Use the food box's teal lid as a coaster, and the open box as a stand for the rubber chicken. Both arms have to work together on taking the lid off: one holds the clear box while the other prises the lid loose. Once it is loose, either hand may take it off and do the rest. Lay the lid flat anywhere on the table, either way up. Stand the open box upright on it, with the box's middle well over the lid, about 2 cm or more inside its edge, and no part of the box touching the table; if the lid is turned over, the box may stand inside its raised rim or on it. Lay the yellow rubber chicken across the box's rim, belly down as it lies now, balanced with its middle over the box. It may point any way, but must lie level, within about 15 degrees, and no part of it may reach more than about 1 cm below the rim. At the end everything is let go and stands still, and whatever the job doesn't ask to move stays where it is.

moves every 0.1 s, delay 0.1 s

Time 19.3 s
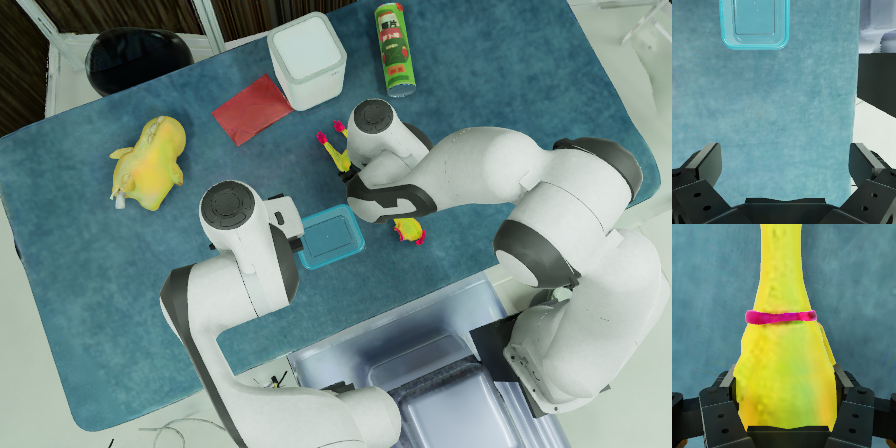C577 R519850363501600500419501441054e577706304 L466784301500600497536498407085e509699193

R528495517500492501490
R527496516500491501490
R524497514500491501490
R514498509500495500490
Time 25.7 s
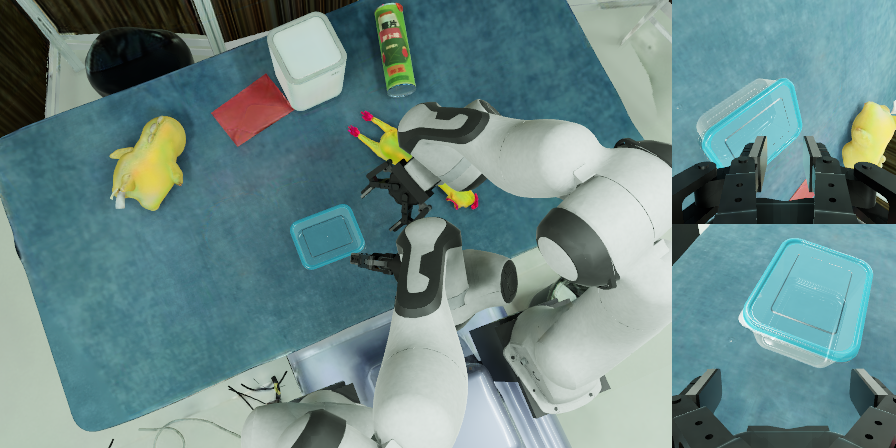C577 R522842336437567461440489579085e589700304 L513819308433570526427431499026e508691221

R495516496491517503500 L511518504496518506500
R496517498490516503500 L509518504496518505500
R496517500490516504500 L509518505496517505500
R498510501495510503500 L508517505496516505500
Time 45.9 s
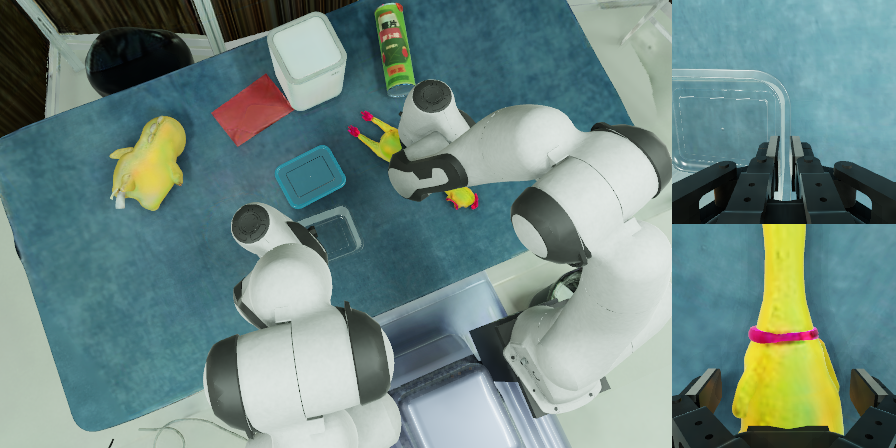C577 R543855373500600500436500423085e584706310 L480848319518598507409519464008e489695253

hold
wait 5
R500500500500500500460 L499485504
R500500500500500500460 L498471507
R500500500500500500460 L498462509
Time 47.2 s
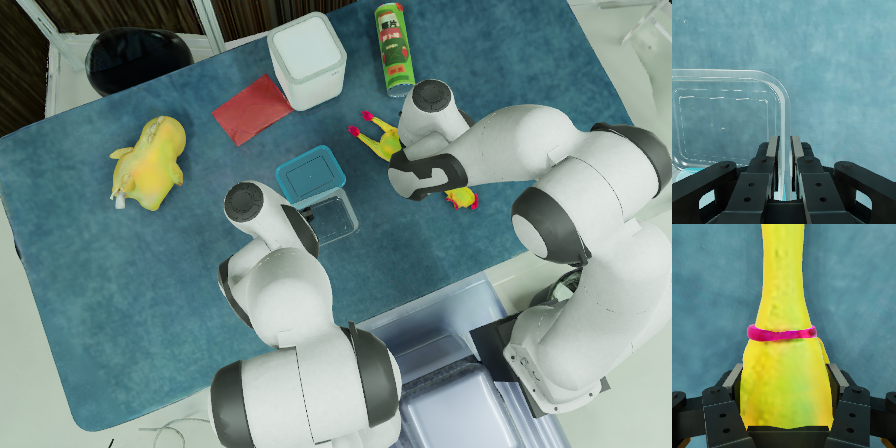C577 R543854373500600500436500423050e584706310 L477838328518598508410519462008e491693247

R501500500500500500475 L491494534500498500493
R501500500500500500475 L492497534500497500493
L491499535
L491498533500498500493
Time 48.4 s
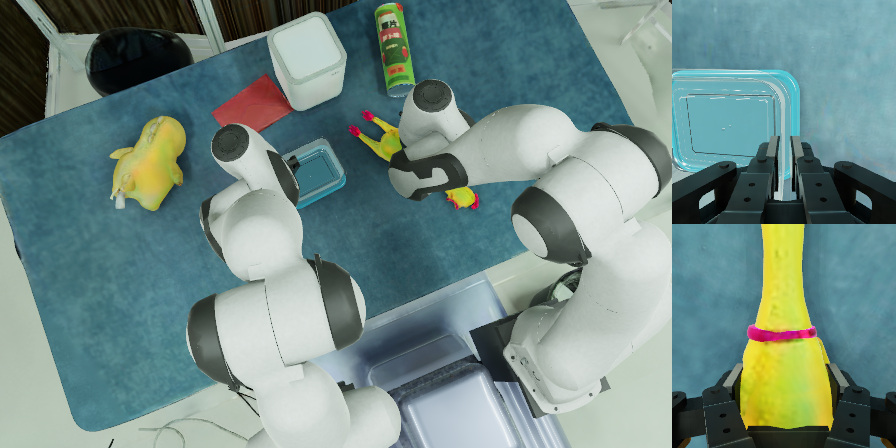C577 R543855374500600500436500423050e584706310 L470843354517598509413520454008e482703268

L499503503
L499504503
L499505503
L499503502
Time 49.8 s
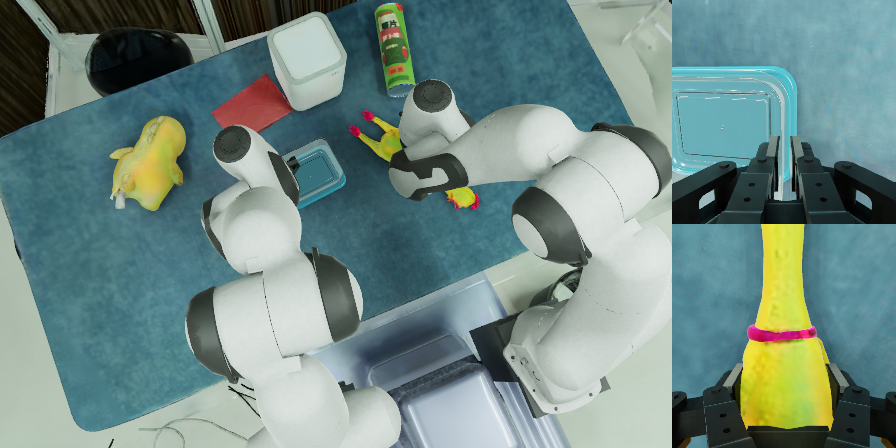C577 R543854373500600500436500423050e585705309 L470846355517598509413519454008e481704270

R496460498 L499494501500500500521
R492462496 L498488501500500500512
R490468496 L497484499
R493481498 L498490499
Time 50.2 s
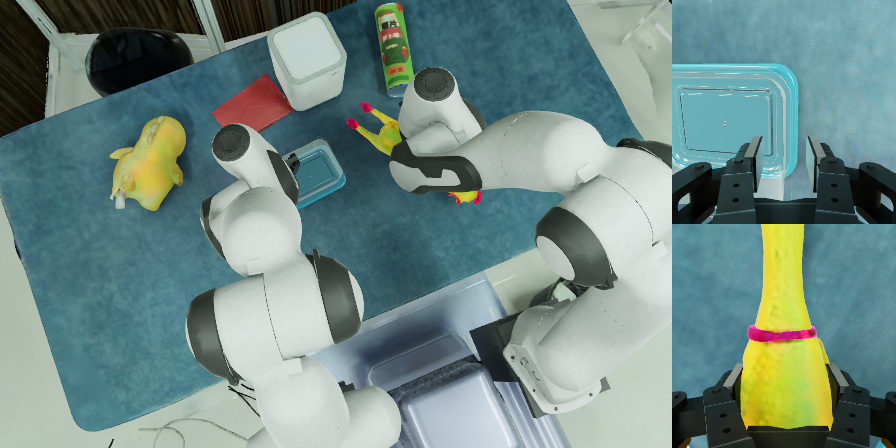C577 R541838372499600500436500423050e590699301 L470843355517598509414519453030e482703268

R483477495 L497480497
R470472490 L495467496
R459475486 L487463491
R463486487 L482473487500498500500
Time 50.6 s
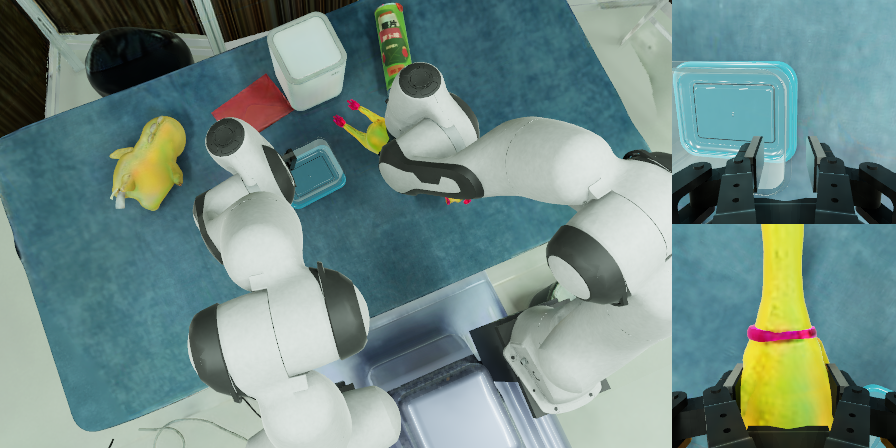C577 R532829369499600500436500423050e591697297 L468835355517598509414519453030e483700263

R470501491 L480486486
R480502496 L489491492
R476497494 L488491492500497500500
R474498492 L482496488500494500500
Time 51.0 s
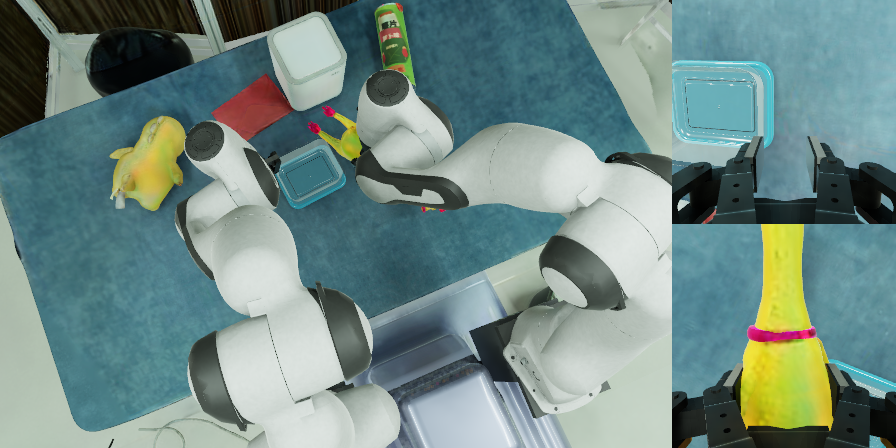C577 R521828365499600500436500423050e588698296 L461829350516598510415519451030e484697257

R463500488 L474497484500492500500
R475501492 L484495490500496500500
R479500496 L487495492500496500500
R475499496 L483496490500494500500
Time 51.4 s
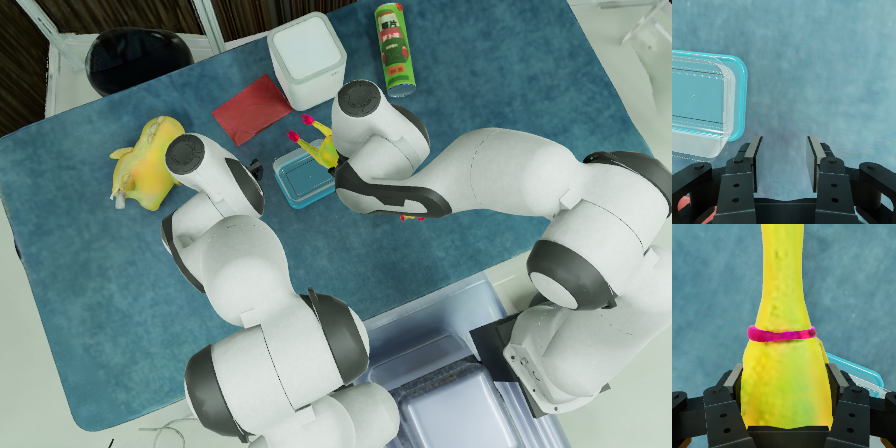C577 R510828361499600500436500423050e584700297 L453828346515598511419519444030e483696254

R462499492 L474496484500493500500
R474501494 L484496489500496500500
R478500503 L486496490500495499500
R474500509 L480496489500493499500
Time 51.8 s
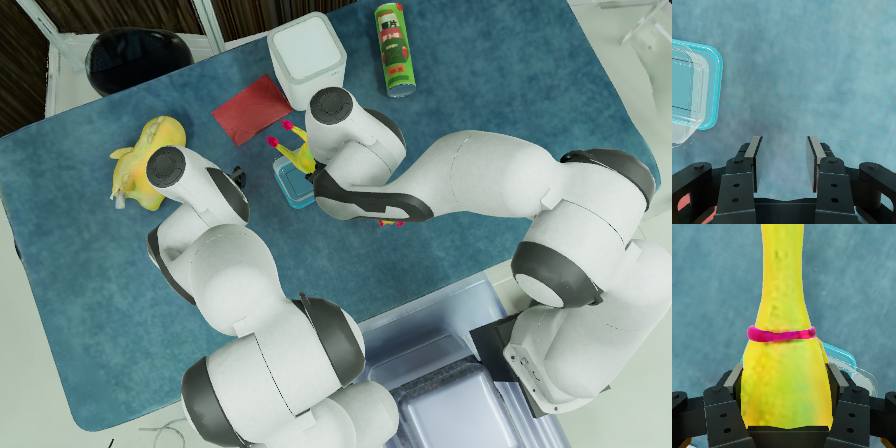C577 R498828358499600500436500423050e578702298 L445828341514598512424519438030e482695252

R465500507 L473495484500493500500
R469503514 L486496490
R478503522 L502497499
R482502525 L505498502
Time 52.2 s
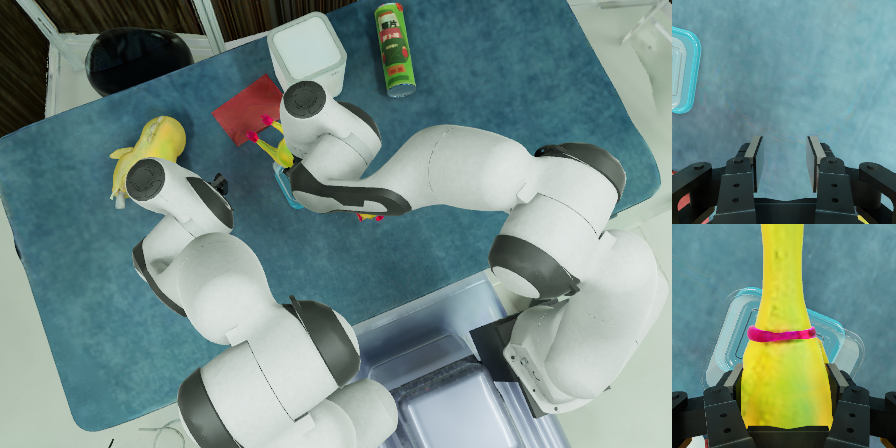C577 R487829362499600500436500423050e572707302 L438827337514598513428519433030e481695251

R488502513
R493507505 L498498499
R497511503 L499498499
R496515505
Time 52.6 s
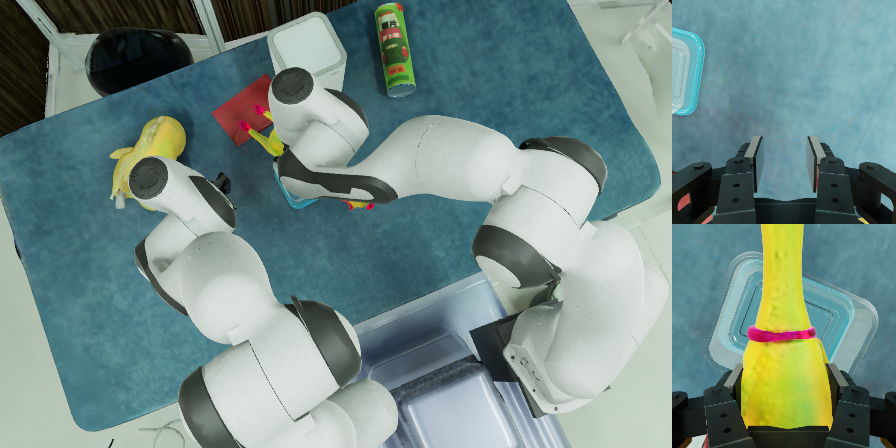C577 R483831367500600500436500423050e569712306 L439827337514598513429519433030e481695251

R496512505
R497507504
R497504503
R498505502
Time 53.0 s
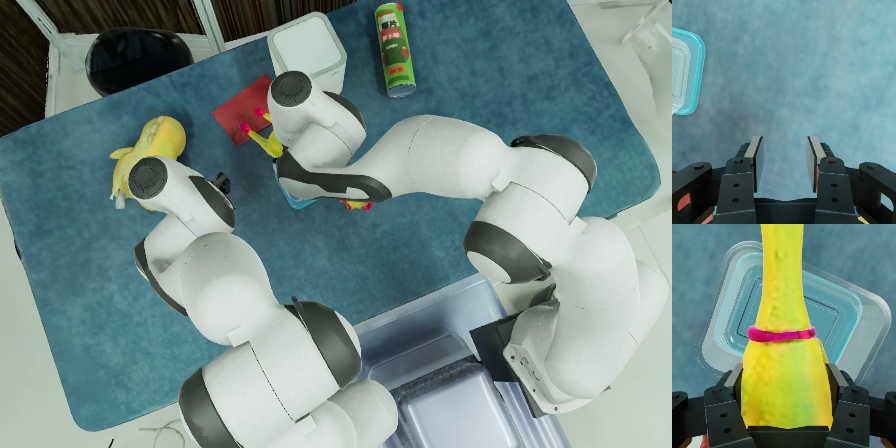C577 R482835368500600500436500423050e566714307 L439827337514598513429519433030e481695250

R498506502
R499507502
R499506502
R499503501
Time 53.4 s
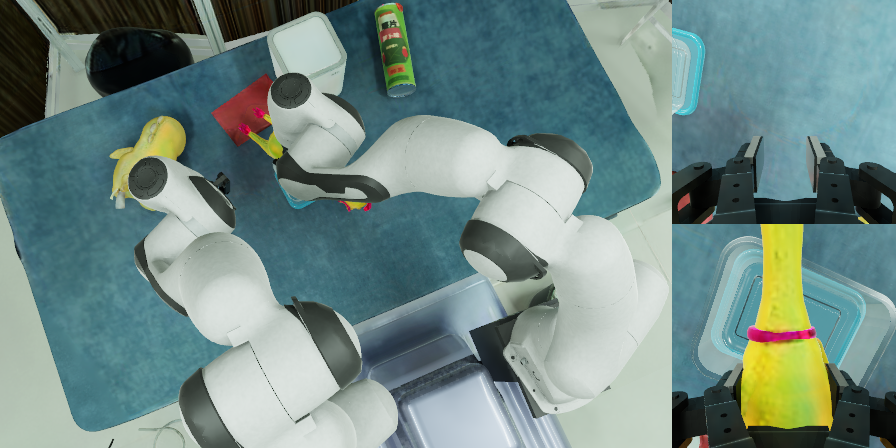C577 R482838368500600500436500423050e566715308 L439827337514598513429519433030e481695250

hold
hold
hold
hold
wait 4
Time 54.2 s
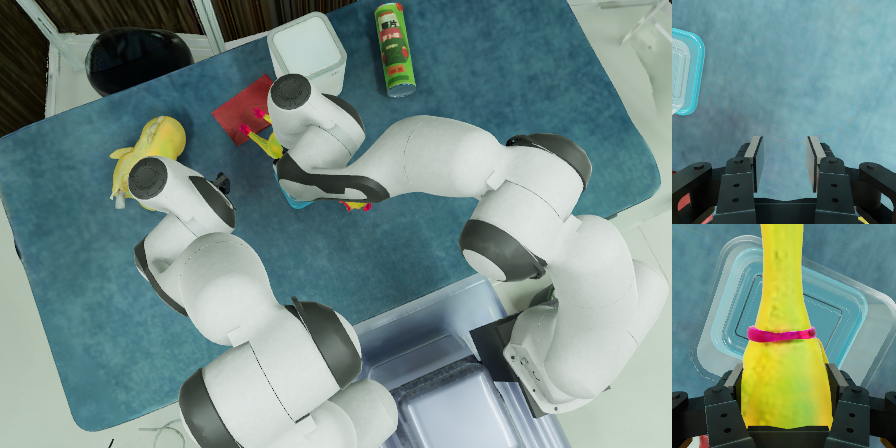C577 R482838368500600500436500423050e565716308 L439827337514598513429519433030e481695250

R499501501500500500534
R499501501500500500534
R500501500500500500534
R500499500500500500526
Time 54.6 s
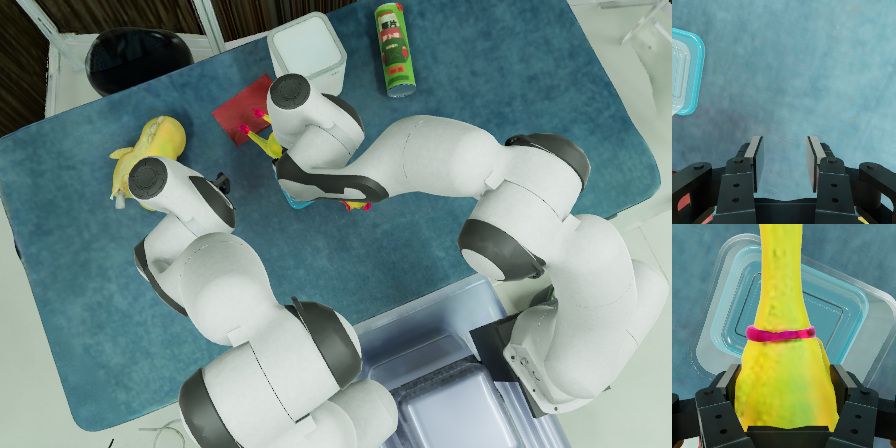C577 R482839368500600500436500423062e565716308 L439827337514598513429519433030e481695250

R500498500500500500518
R501499499500500500509
hold
hold
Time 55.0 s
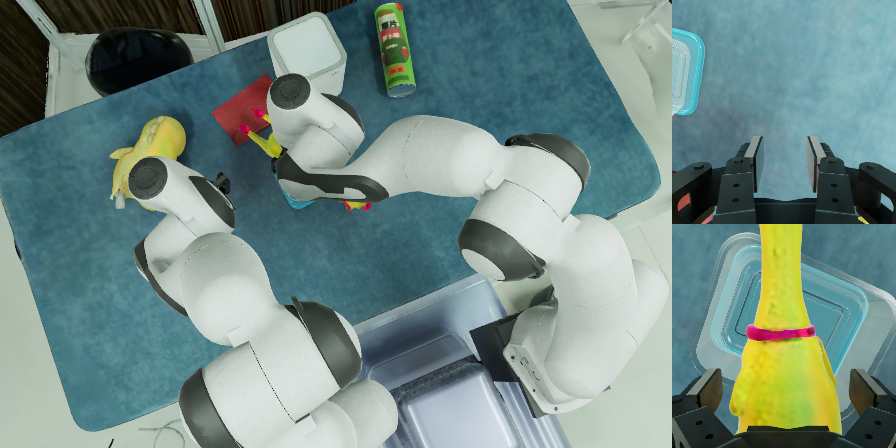C577 R482839368500600500436500423084e565716308 L439827337514598513429519433030e481695250

hold
hold
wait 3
R500489500
R500478500
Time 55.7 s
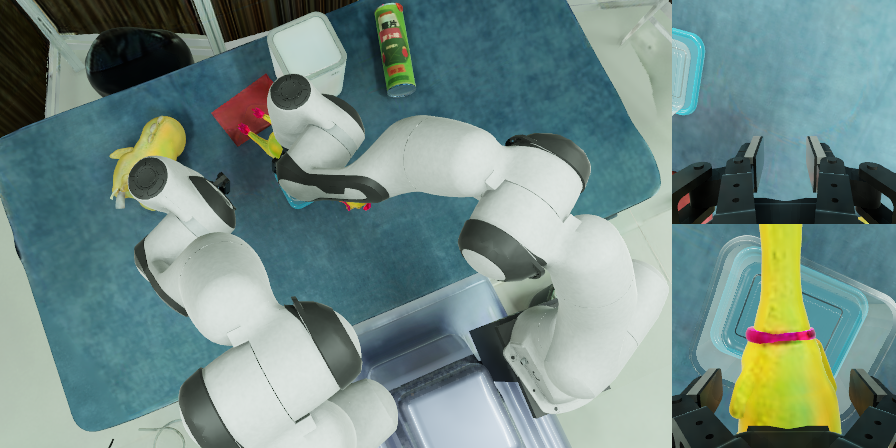C577 R482838368500600500436500423084e566715308 L439827337514598513429519433030e481695250

R500458500
R501447499
R500442499
R501444499
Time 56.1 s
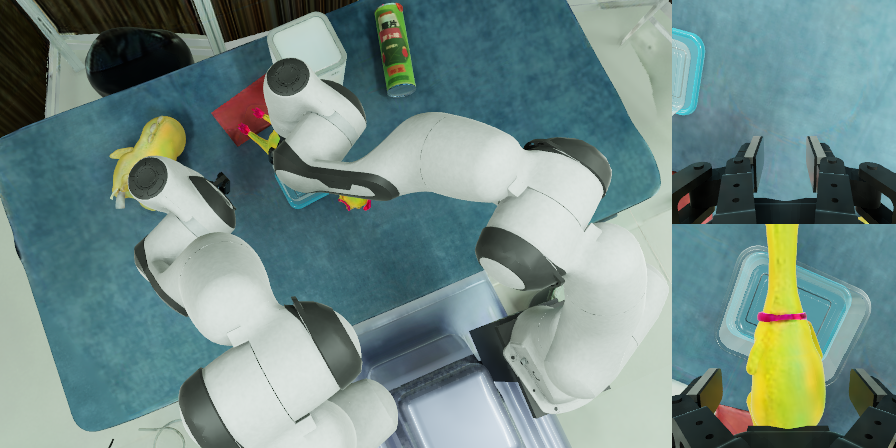C577 R482820369500600501436501423084e570710304 L439827337514598513429519433030e481695250

R500470500
R500493500
R499508500
R498505500
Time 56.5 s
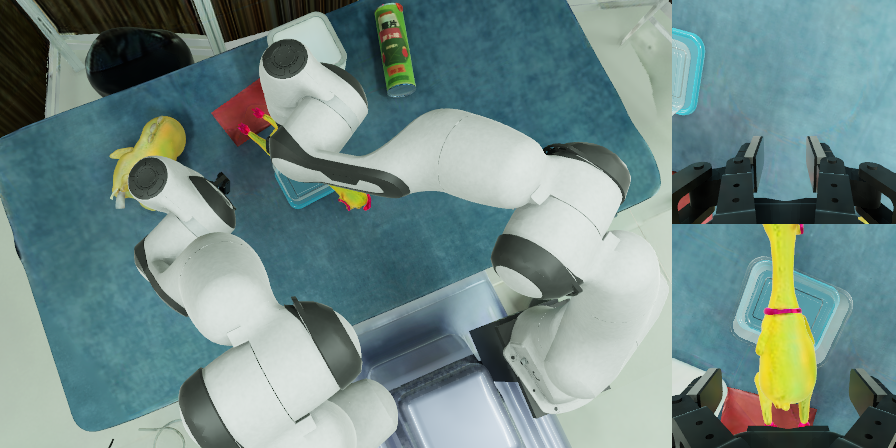C577 R482810368500600500436500423084e574706301 L439827337514598513429519433030e481695250

R499498500
hold
hold
hold
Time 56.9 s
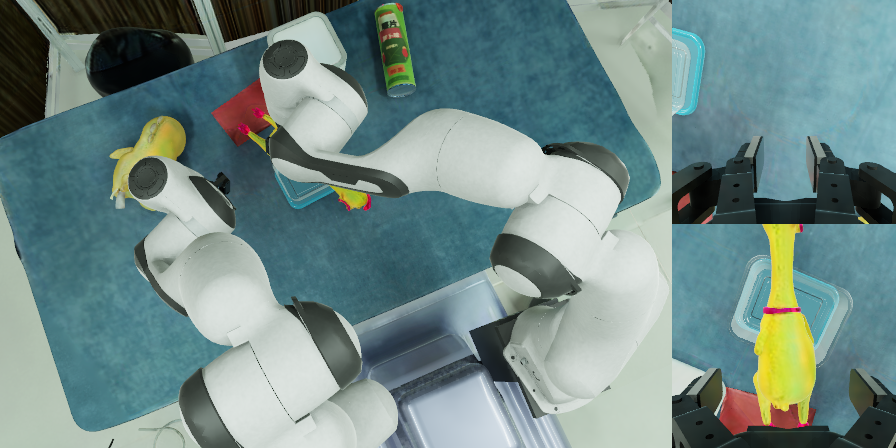C577 R482809368500600500436500423084e574706302 L439827337514598513429519433030e481695250

hold
hold
hold
hold
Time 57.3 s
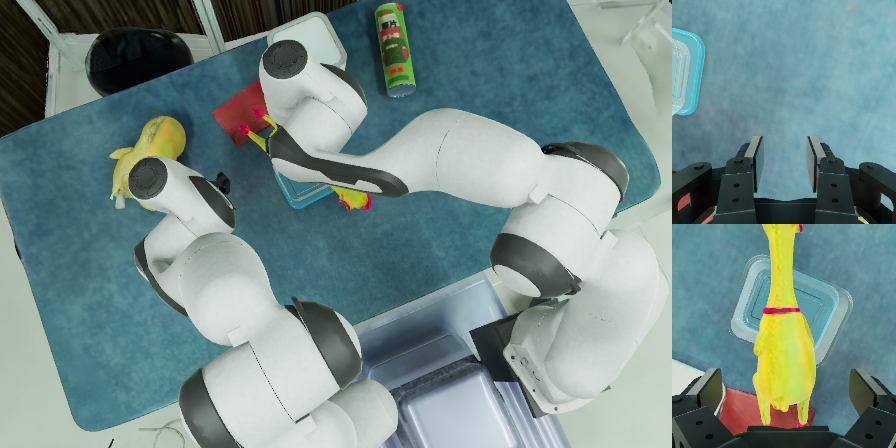C577 R482810368500600500436500423084e573706302 L439827337514598513429519433030e481695250

hold
hold
hold
hold
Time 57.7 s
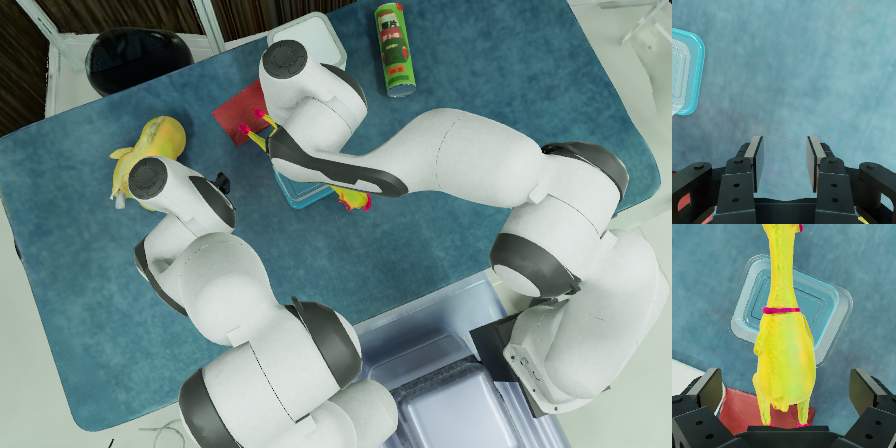C577 R482810368500600500436500423084e573707302 L439827337514598513429519433030e481695250

hold
hold
hold
hold
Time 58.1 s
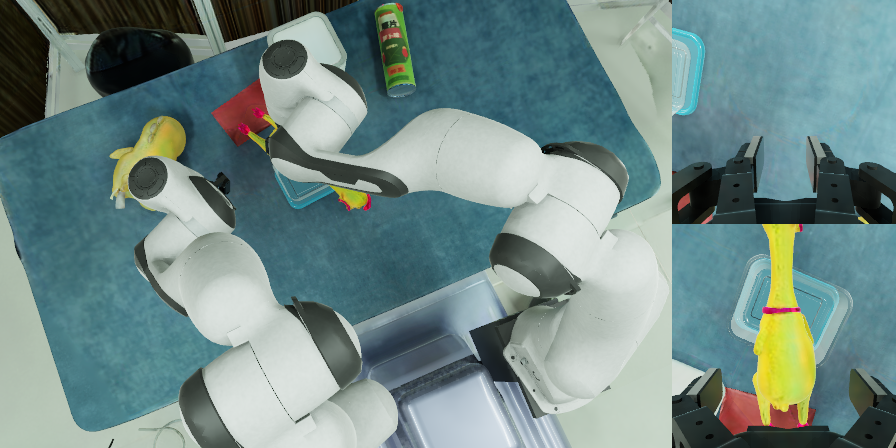C577 R482810368500600500436500423084e573707302 L439827337514598513429519433030e481695250

done
